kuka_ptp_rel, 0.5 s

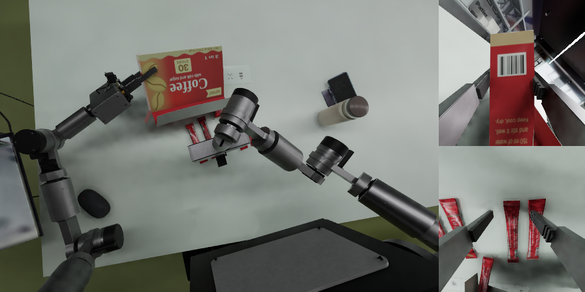R joints 145 -118 -127 -56 19 116 -135, 369 20 31, -6 -2 -100, -10 99 -1, 59. L joints -102 -88 88 -87 -89 64 31, 622 160 167, 46 -89 3, -58 -28 77, 45. Torso joints 577. Base. Camera 342 104 723, 6 -15 -99, -22 -97 13

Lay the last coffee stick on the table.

R: PTP_REL {A1 0.62, A2 -0.24, A3 0.41, A4 -0.42, A5 0.13, A6 1.01, A7 0.17}
R: GRIP(65.9)
L: GRIP(38.7)
